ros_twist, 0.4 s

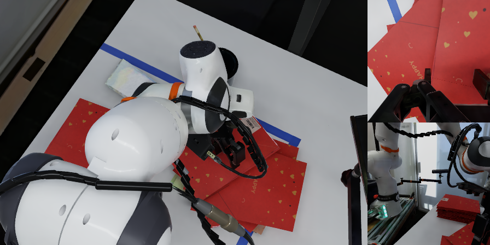R 467 -236 122, -29 -26 -92, 64 66 -39, 60. Camera 50 -183 1251, 40 5 -91, 12 -99 0

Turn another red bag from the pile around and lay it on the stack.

twist: {linear: {x: 0.089, y: 0.076, z: -0.005}, angular: {x: -0.19, y: 0.17, z: 0.06}}
gripper: {position: 0.060}
